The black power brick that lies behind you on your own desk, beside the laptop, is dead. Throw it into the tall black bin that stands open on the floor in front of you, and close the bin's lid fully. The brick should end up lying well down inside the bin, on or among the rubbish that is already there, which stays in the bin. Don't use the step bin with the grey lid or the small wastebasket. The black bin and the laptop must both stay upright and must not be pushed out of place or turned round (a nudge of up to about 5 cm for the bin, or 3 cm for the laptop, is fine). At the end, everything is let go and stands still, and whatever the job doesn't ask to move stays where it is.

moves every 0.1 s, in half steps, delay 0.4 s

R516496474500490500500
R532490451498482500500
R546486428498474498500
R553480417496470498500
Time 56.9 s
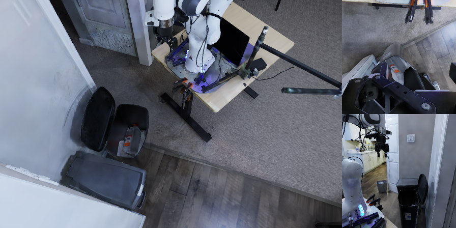C563 R491717459501600507570504429088e578657536

R554476413496466498500
R552474413496466496500
R555474415498466496500
R557476415498464496500
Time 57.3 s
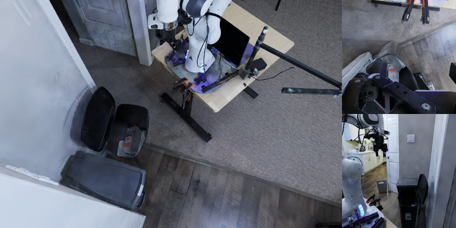C563 R496717453500600507575504434088e577657537

R559476416498464496500
R563476418498464496500
R567476420498464496500
R567476422498464496500
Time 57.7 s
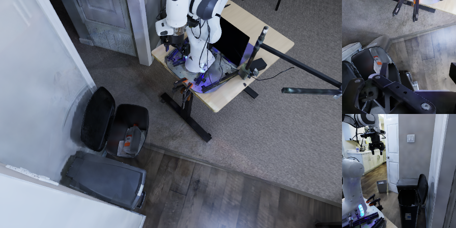C563 R504714442499600505585504447088e573655537

R572476425498462496500
R574476427497462494500
R576478431497462494500
R578478435498462496500
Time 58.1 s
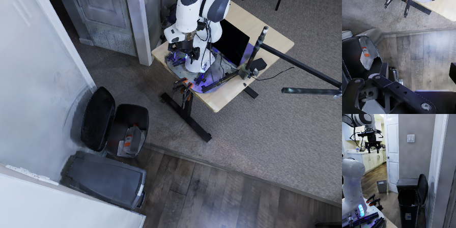C563 R514712431498600503593503463088e569653536

R583480438498460496500
R585480442498460496500
R590480448498462496500
R592480454498462496500
